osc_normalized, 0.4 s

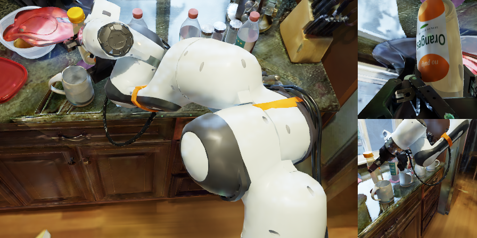R 688 457 373, 64 42 -64, -63 77 -12, 55. Camera -27 197 1091, 54 -4 -84, 7 -99 9

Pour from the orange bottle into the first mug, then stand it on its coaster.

[0.011, 0.003, -0.096, 0.046, 0.013, -0.011, 0.68]
